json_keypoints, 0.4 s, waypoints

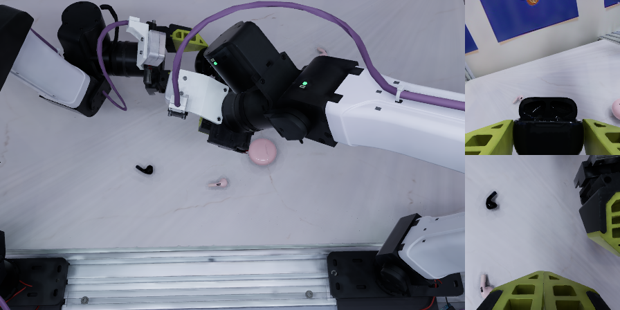R 219 -19 129, 32 52 -79, 95 -22 24, 0. L 333 -10 116, -5 -100 -2, -96 6 -27, 50. Camera -98 -51 706, 41 -1 -91, -2 -100 0
{"right": {"points": [180.1, -81.8, 223.6, 209.4, -16.7, 126.6, 228.3, -21.0, 131.5]}, "left": {"points": [339.5, 109.6, 118.8, 299.4, -8.2, 107.0, 366.6, -12.2, 125.7]}}

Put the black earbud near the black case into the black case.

{"right": {"points": [121.0, -14.8, 117.1, 150.6, 80.0, 44.3, 197.9, 52.2, 48.2]}, "left": {"points": [339.5, 109.7, 118.7, 319.4, -9.3, 112.4, 346.8, -11.0, 120.0]}}
